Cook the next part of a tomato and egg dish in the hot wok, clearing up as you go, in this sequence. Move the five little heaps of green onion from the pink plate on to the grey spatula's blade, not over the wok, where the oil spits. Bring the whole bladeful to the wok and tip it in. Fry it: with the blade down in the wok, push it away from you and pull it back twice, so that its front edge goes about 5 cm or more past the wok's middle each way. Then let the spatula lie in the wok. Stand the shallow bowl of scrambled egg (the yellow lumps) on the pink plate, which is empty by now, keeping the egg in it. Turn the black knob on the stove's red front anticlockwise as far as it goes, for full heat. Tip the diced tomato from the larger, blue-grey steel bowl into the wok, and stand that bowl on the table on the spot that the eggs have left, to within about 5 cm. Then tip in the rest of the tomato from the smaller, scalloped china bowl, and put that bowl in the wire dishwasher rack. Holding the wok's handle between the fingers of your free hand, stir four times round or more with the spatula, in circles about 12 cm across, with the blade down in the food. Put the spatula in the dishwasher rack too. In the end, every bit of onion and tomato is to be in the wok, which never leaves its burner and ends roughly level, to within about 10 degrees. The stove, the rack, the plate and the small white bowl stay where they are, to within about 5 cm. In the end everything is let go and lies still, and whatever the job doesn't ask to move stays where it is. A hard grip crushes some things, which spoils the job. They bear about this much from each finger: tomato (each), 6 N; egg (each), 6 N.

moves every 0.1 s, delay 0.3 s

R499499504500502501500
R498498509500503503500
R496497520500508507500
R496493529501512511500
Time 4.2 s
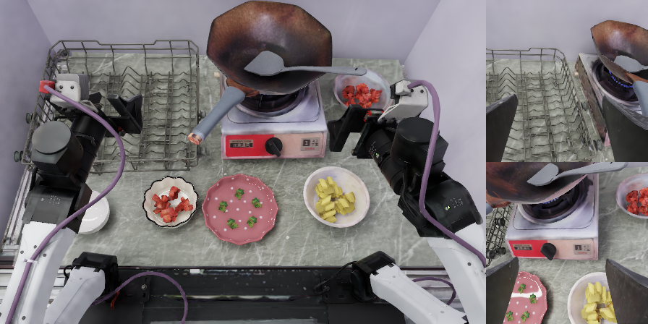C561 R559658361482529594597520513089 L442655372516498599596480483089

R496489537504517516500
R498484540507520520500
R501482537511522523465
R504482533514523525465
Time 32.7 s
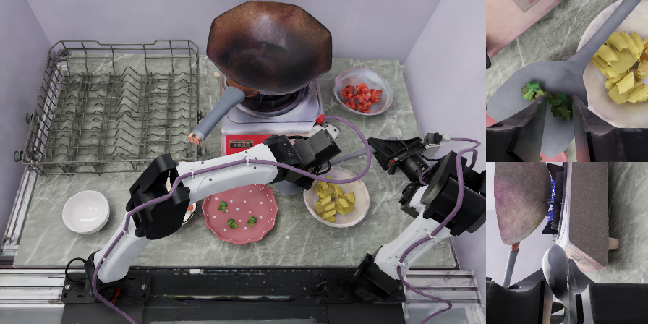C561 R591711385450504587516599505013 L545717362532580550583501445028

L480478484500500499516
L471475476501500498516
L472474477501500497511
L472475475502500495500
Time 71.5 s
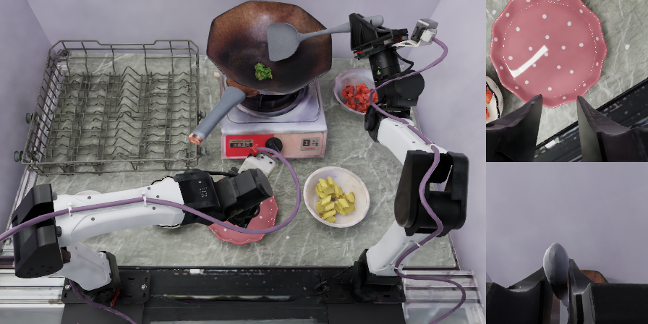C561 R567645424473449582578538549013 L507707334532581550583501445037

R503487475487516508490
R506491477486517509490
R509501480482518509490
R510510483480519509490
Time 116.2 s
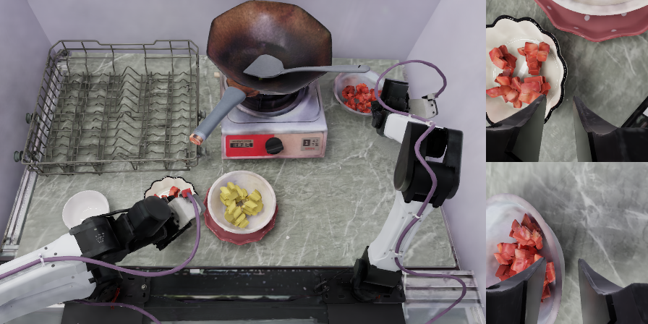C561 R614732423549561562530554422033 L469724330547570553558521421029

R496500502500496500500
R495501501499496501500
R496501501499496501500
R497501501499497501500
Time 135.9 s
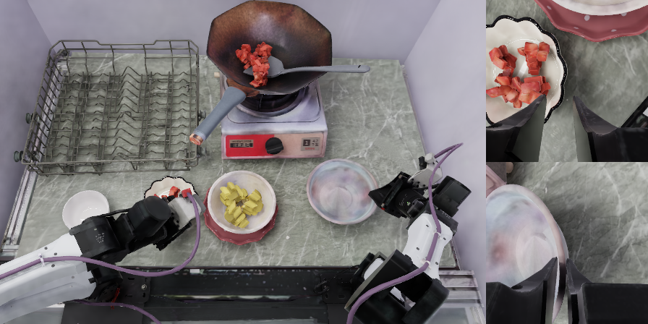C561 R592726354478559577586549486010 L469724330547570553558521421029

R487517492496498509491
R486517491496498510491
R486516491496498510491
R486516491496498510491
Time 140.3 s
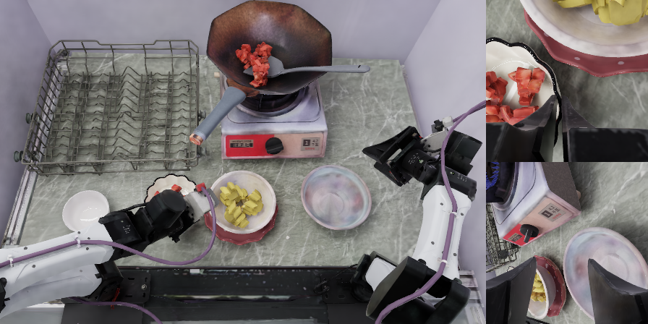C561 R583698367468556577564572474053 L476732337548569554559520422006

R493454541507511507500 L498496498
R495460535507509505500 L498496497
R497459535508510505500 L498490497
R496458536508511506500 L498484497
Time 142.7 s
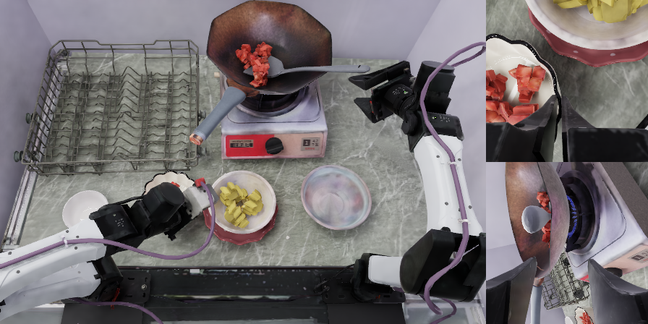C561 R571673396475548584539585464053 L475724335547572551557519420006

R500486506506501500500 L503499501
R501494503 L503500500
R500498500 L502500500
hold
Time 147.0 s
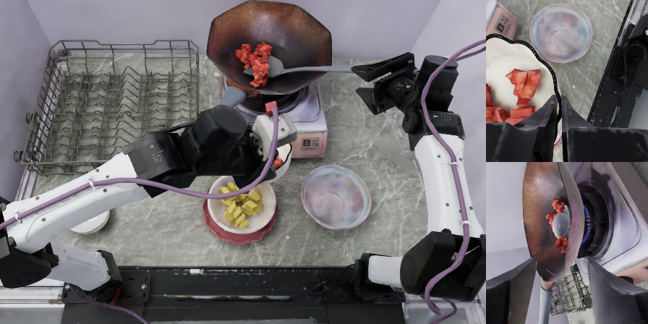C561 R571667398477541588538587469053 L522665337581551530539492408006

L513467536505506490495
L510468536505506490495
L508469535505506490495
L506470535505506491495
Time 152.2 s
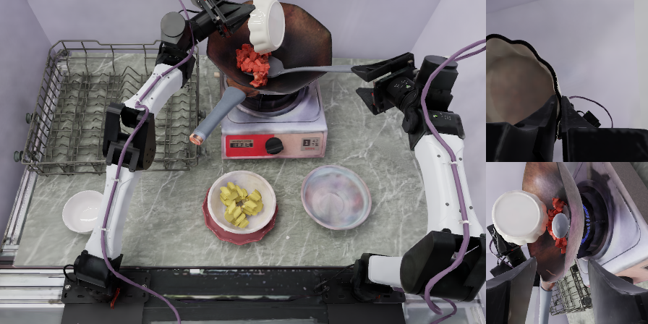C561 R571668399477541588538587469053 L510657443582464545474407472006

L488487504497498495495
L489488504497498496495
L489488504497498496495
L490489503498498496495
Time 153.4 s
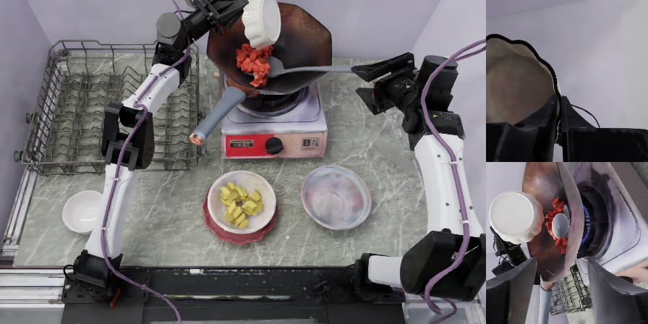C561 R571668399477541588538587469053 L506656446578461549469408477006

L502496497
L501496497
L501496497
L500497498
L500497498
L500497498
L500497498
L501497498
L500497498
L500498498
L498492497502499502495
L495487496502499504495
L488473492504497508495
L481463490505496513495
L468457488507494518495
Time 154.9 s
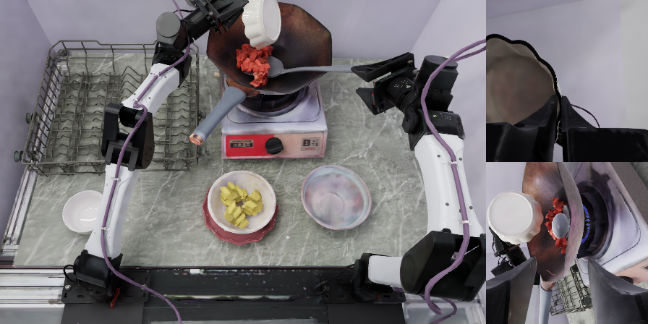C561 R571668399477541588538587469053 L506655445578461548469408476006

L459459489507492522495
L455475492506491524495
L458492495503491525495
L470509500500493522495
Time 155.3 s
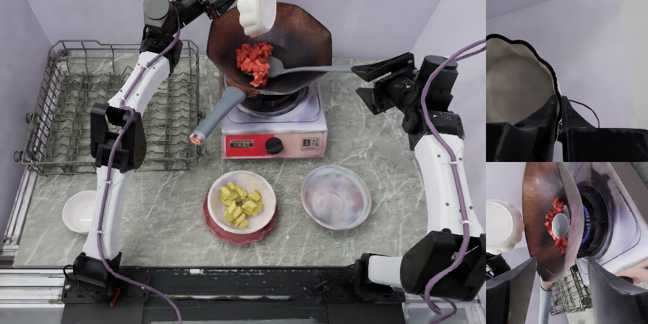C561 R571668399477541588538587469053 L501639440581463546479409465006

L472522500498495523495
L469529499498495524495
L474530499497496520495
L467530496499496521495
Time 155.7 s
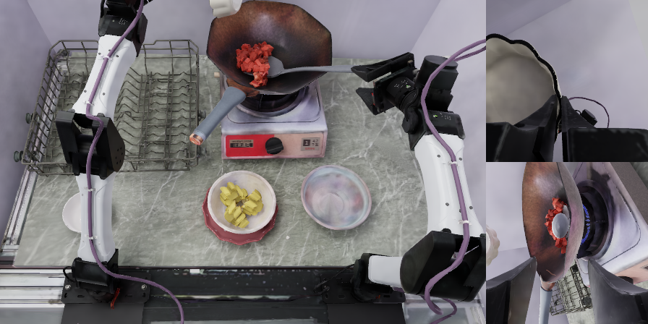C561 R571668399477541588538587469053 L487625435582473551500412453006

L464531493501496522495
L471533493500498520495
L469541493499498521495
L469551495498498521495
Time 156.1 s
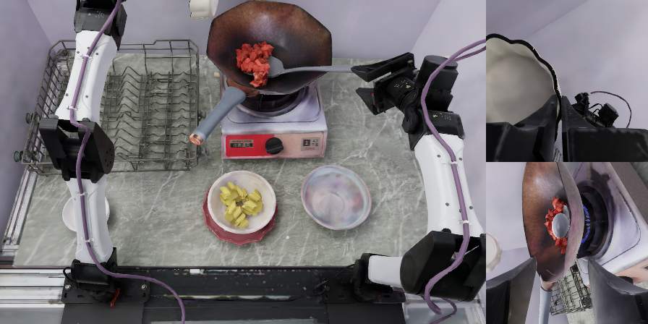C561 R571668399477541588538587469053 L478626433582487556519415452006

L472555496496499520495
L470561497495499520495
L469563497495500521495
L471563495495501520495
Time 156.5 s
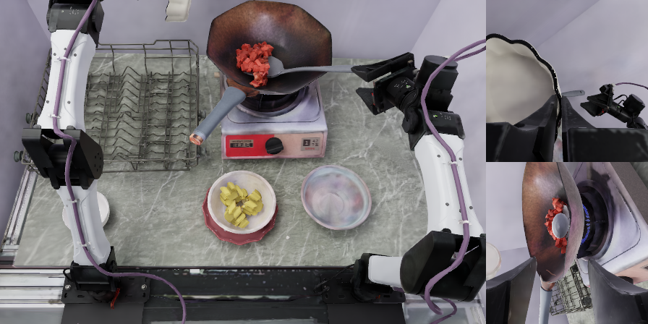C561 R571668399477541588538587469053 L468628429579497561537423448006

L470564493496501521495
L470565492496502521495
L472563491496502520495
L472563492496502520495
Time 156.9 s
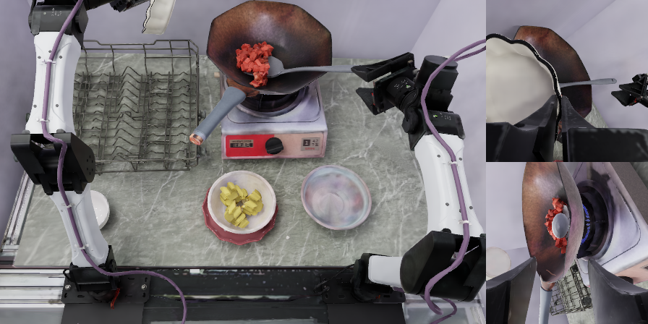C561 R571668399477541588538587469053 L458638427575511565554432450006

L472565491496502520495
L473564491496503520495
L472564491496503520495
L472563491496504520495
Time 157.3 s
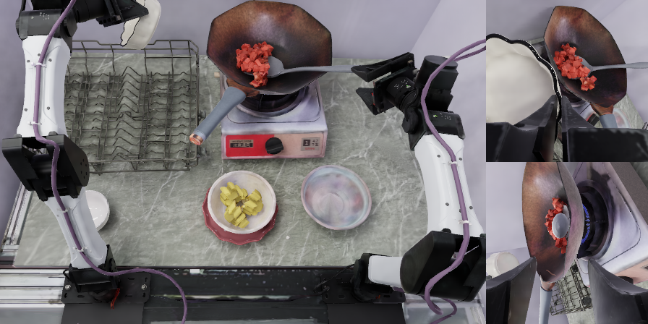C561 R571668399477541588538587469053 L449649425569525568567444452006

L474562490496504519495
L473561489496504520495
L473561488496505520495
L475557489497505519495
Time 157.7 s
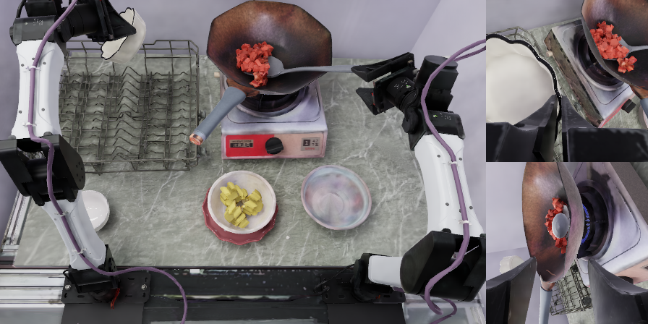C561 R571668399477541588538587469053 L440661424561538570578458454006

L473557489497505519495
L472558489496505520495
L474553490497505518495
L472552490497505519495
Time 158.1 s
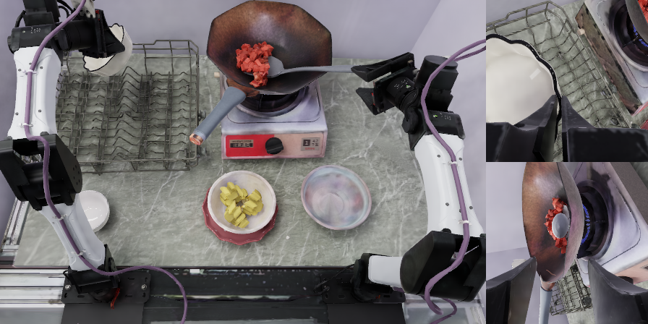C561 R571668399477541588538587469053 L432673421551549570586474455006

L470553489497505520495
L472547491498506519495
L469546492499506519495
L467546492499506520495
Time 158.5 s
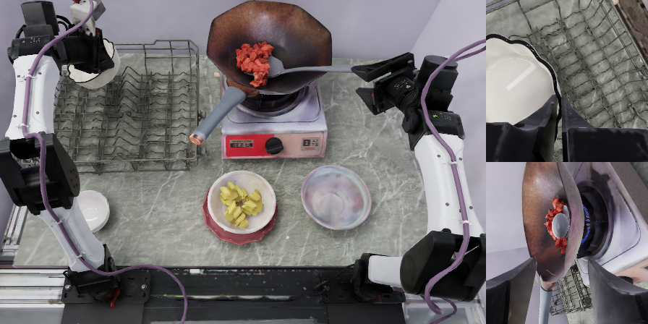C561 R571668399477541588538587469053 L423684419541559569589489456006

L472543493499505517495
L475547493498505515495
L478551495499505513495
L485558496499506509495
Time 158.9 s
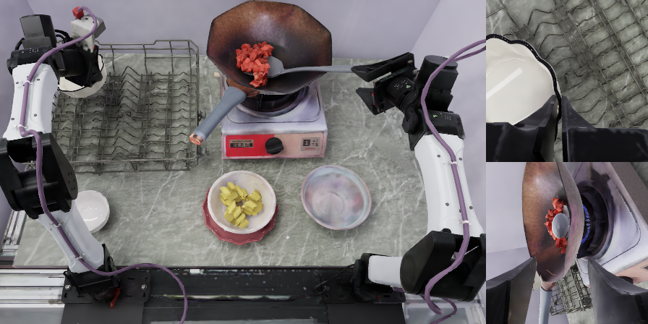C561 R571668399477541588538587469053 L414693416529566569590505456006

L491560497498506506495
L496549499499506504495
L499543502499506502495
L500542503499505501495
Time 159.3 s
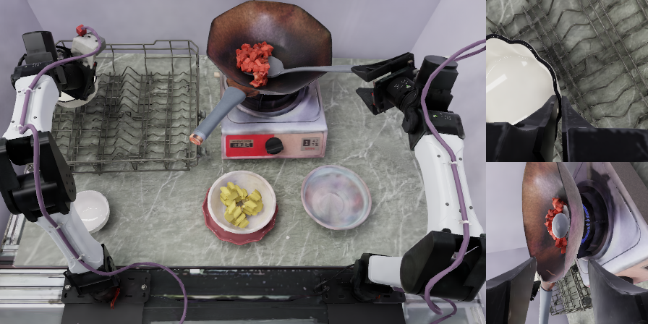C561 R571668399477541588538587469053 L408704414521570568589515456006

L501545501498505500495
L502547498496505500495
L503549496495505499495
L503547496494505499495
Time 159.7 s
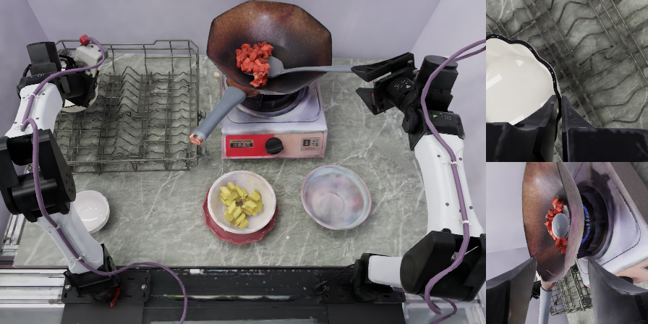C561 R571668399477541588538587469053 L407709415520568570588520456006

L503548496494505499495
L503548496494505499495
L503549495493505499495
L504550494492505498495
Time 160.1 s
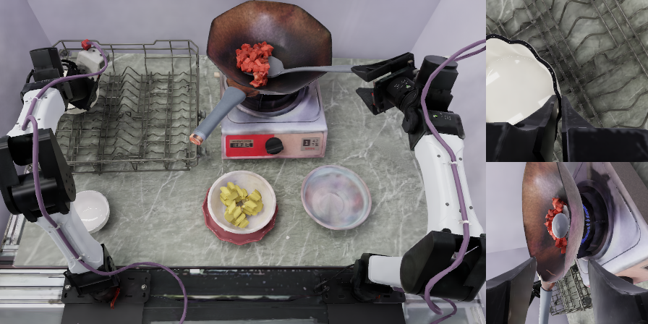C561 R571668399477541588538587469053 L407712415519567572588521457006

L504550494492505498495
L504548493492505498495
L504545492492505498495
L505543492492505498495
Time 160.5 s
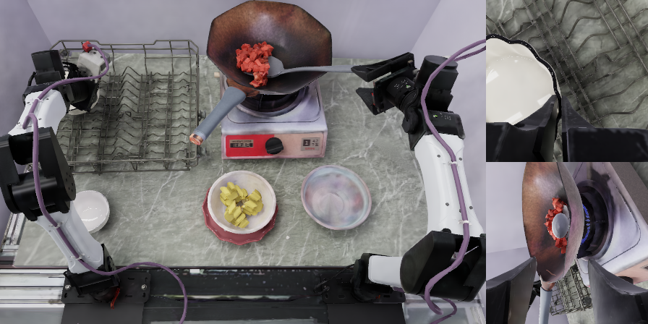C561 R571668399477541588538587469053 L406714416519567572588522457006

L505542492492505498495
L504542492492505498495
L504542492492505498495
L505540492492505498495
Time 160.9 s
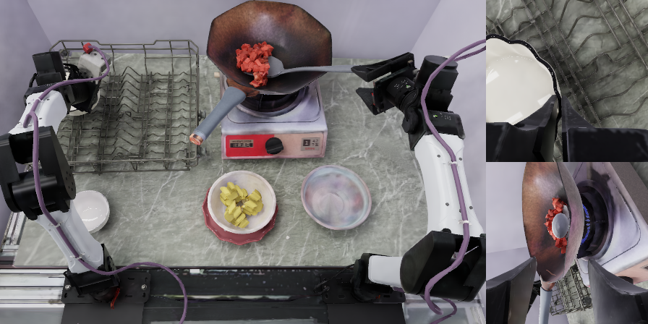C561 R571668399477541588538587469053 L406715416519567572588522457006

L505529493494504498495
L504513496498503498495
L503499500
L502495501
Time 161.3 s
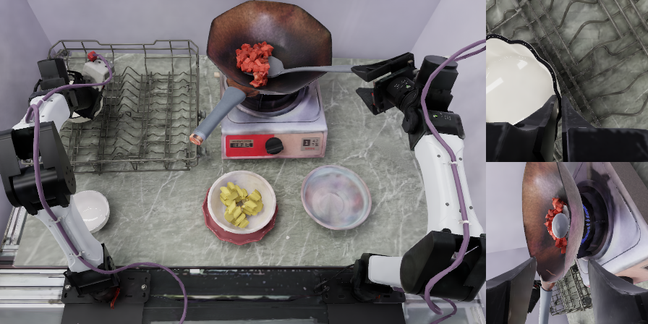C561 R571668399477541588538587469053 L407724414520571568587519454006

L502496501
L501496500
L501497500
L500497500
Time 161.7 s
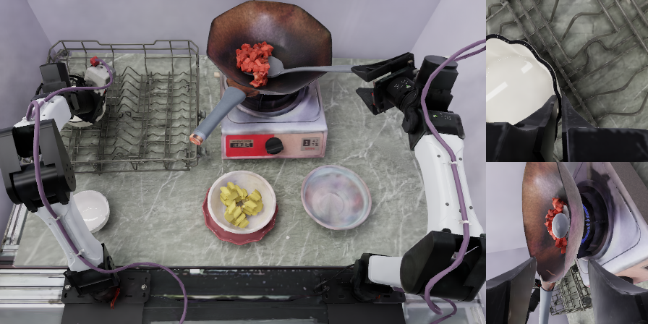C561 R571668399477541588538587469053 L407726414523571566586517452006

L500497500
L500497500
L500497500
L500497500
L500497500
L500497500
L500497500
L500497500
L500498500
L500498500
L500499500
L500501500
L500503500
L500505500
L500504500499500500525
L500504500499500500525
L500505499498500500521
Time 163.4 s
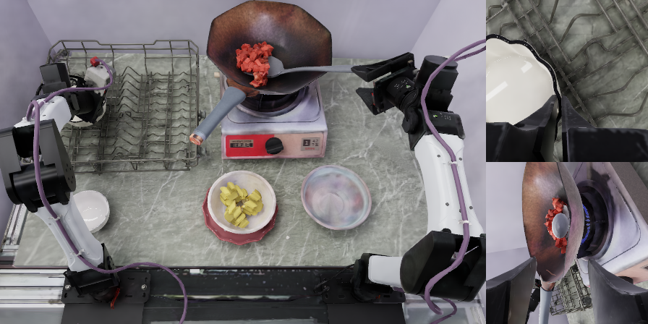C561 R571668399477541588538587469053 L407726414523571567586518452006

L501510495496500499500
L501514491493500498500
L501514488492500498500
L498507484492500498506
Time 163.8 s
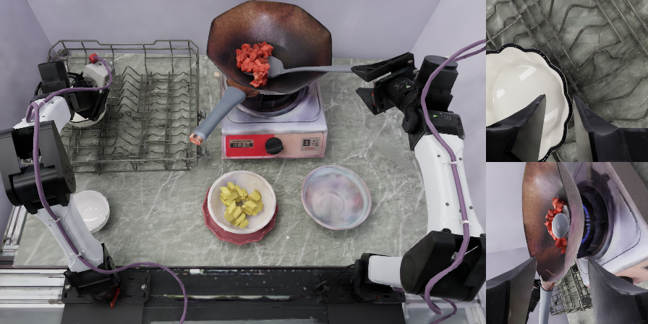C561 R571668399477541588538587469053 L407723416522567571585522453030

L495499480492499498506
L497485472493500497505
L502474466495500497500
L517468458496501495500
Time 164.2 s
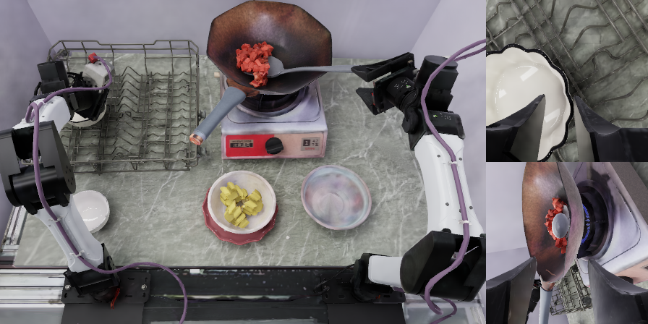C561 R571668399477541588538587469053 L406723416522567571585522453033

L530470451497501494500
L546481445495500492500
L554490445494498490500
L556500454493498489534
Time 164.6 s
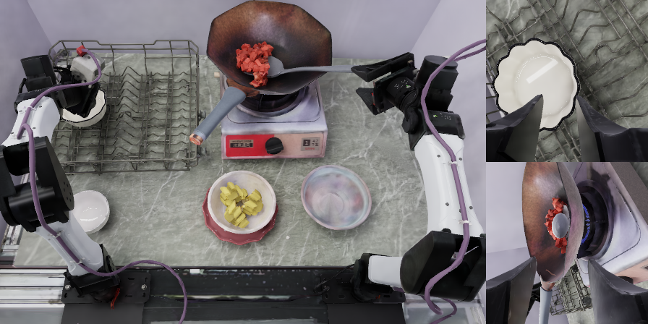C561 R571668399477541588538587469053 L405708410520563575585527455035

L549507460493496490534
L538513466492493491524
L524520475490492493500
L523518476491493493500
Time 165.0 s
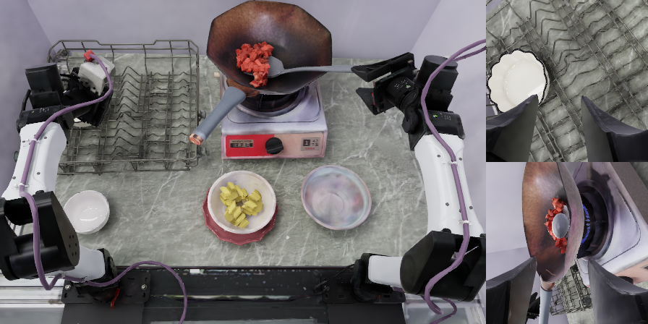C561 R571668399477541588538587469053 L421694396526554580585527454057

L523517475493493493500
L530518469493494493500
L524516475493494494500
L521514476494494495500
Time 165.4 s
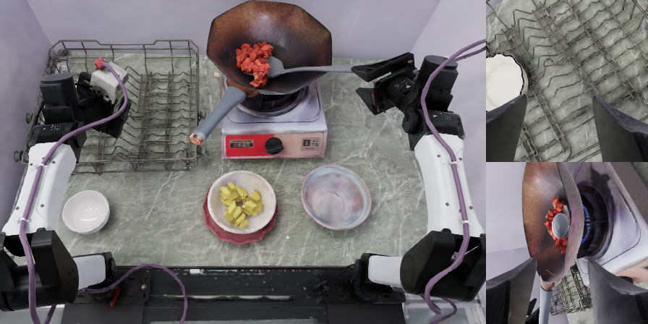C561 R571668399477541588538587469053 L431691389528551581587523456069

L518518474493494495500
L523521468493495494500
L518520473492496495500
L516519473492496495500
